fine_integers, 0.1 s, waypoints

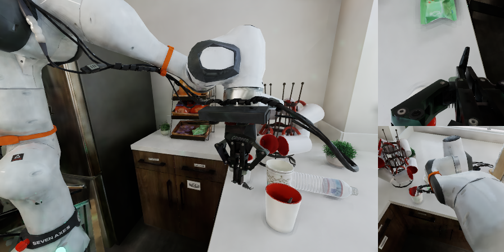R 418 -359 192, -16 -11 -98, -26 96 -6, 9. Camera 130 -565 426, 56 79 -27, 81 -59 -5
41812,-35906,19189,3742,-29417,1300,860

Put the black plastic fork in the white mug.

45051,-38680,23154,4919,-27544,2004,39
